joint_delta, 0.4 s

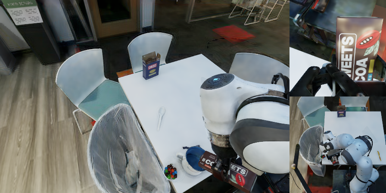R joints 34 13 4 -137 8 121 11, 269 249 160, -46 -19 -87, -35 94 -2, 64. Camera 286 562 672, 59 -29 -76, -43 -90 2

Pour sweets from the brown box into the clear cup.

R501498499499509501492460
